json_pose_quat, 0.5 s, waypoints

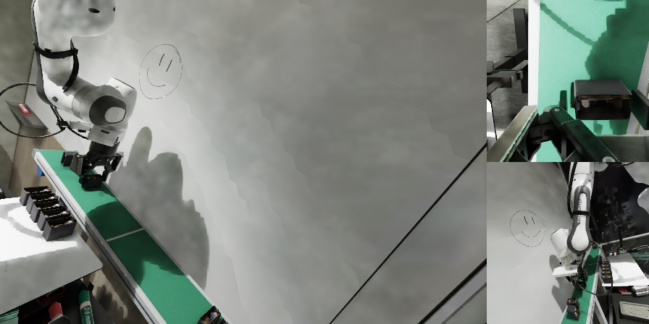R 487 176 72, 0 0 -100, 100 4 0, 66. Camera 92 -425 511, 91 34 -23, 41 -79 45
{"arm": {"position": [0.487, 0.176, 0.072], "rotation": [0.001, -0.693, -0.721, -0.001], "gripper": 0.066}}

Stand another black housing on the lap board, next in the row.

{"arm": {"position": [0.486, 0.176, 0.084], "rotation": [0.002, -0.693, -0.721, 0.001], "gripper": 0.011}}
